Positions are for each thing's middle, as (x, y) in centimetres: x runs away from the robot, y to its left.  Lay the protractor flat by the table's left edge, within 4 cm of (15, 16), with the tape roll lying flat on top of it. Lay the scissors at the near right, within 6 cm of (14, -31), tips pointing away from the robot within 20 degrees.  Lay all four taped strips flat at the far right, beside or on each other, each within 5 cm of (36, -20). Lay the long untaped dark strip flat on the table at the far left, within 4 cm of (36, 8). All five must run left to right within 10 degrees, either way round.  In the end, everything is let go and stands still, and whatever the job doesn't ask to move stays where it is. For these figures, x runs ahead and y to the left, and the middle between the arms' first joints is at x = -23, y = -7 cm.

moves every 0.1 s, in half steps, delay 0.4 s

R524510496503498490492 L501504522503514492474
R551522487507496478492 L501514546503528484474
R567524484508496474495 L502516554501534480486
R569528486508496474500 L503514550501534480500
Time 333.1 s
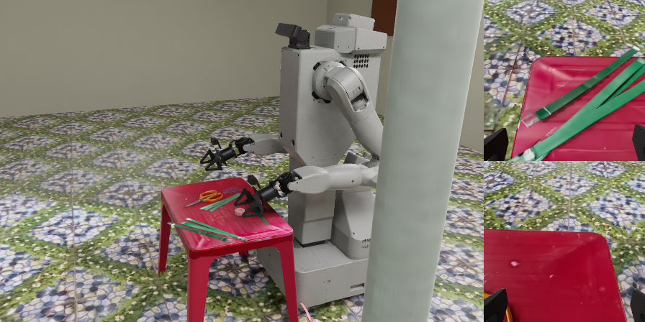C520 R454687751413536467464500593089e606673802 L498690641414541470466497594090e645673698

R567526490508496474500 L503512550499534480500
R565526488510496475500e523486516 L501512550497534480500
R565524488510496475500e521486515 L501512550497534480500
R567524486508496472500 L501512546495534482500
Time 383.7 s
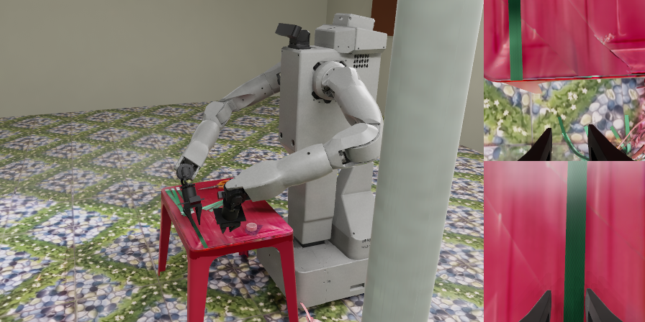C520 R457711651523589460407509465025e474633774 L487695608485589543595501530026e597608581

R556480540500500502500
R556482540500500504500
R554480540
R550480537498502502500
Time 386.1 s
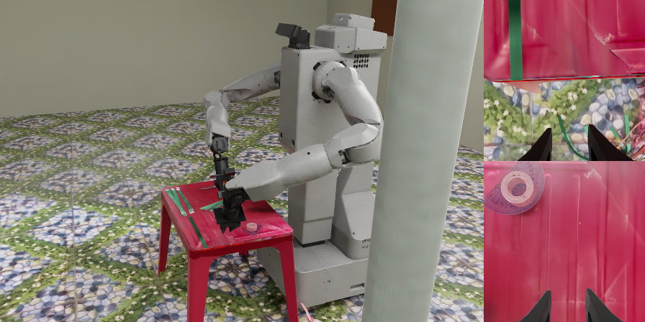C520 R486690668516589457406500465025e470626799 L487695608485589543595501530026e597608581

hold
hold
hold
hold
hold
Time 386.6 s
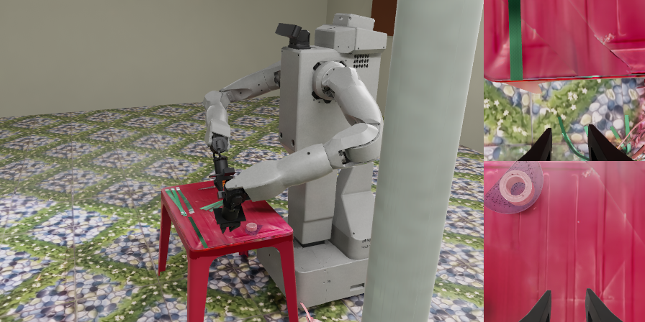C520 R485690668516589457406500465025e470626799 L487695608485589543595501530026e597608581

hold
hold
hold
hold
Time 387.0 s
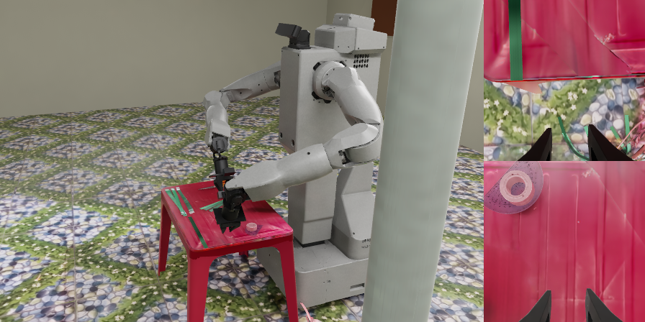C520 R485690668516589457406500465025e470626799 L487695608485589543595501530026e597608581

hold
hold
hold
hold
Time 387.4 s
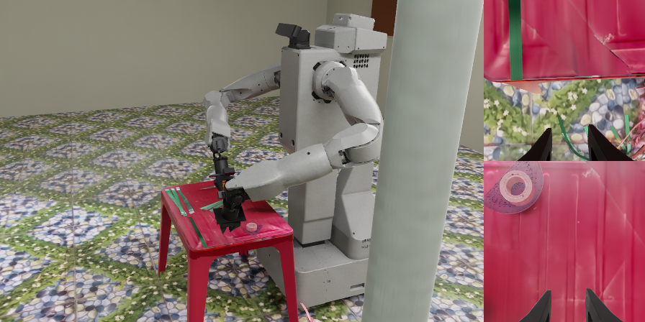C520 R485690668516589457406500465025e470626799 L487695608485589543595501530026e597608581

done
